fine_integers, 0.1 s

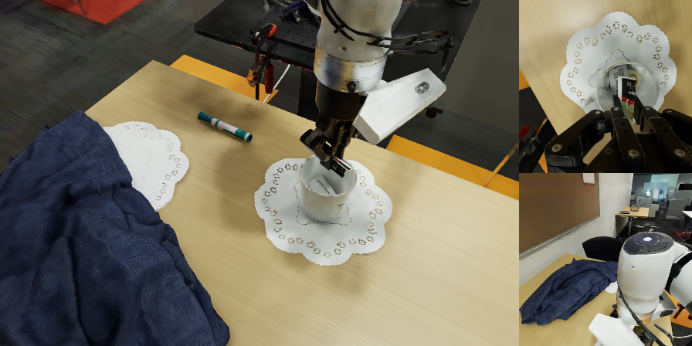R 487 185 124, -4 0 -100, 94 -35 -3, 19. Camera 942 304 619, -57 -31 -76, -48 88 0
48658,18502,12381,-25631,-17834,468,1947

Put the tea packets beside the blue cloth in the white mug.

49304,18725,9980,-25703,-18025,127,1991
